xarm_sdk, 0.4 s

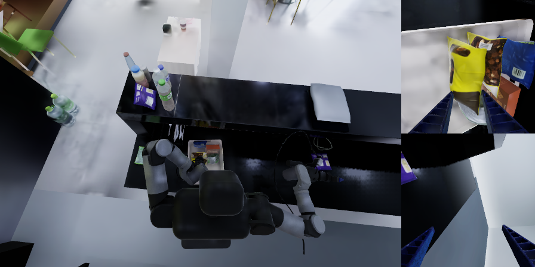R 157 -764 256, -1 -96 -27, -28 -26 93, 102. L 286 35 128, 43 -5 -90, 90 -3 43, 45. Camera 54 54 1281, 36 -2 -93, -1 -100 1
right.set_servo_cartesian([156.9, -764.2, 256.3, 106.4, -15.3, -5.1])
right.set_gripper_position(842)
left.set_servo_cartesian([286.4, 35.5, 128.2, 154.5, 1.9, 87.1])
left.set_gripper_position(373)

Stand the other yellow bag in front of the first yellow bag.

right.set_servo_cartesian([156.8, -764.1, 256.3, 106.3, -15.2, -5.1])
right.set_gripper_position(850)
left.set_servo_cartesian([291.5, 35.8, 119.8, 154.1, 2.3, 87.1])
left.set_gripper_position(349)
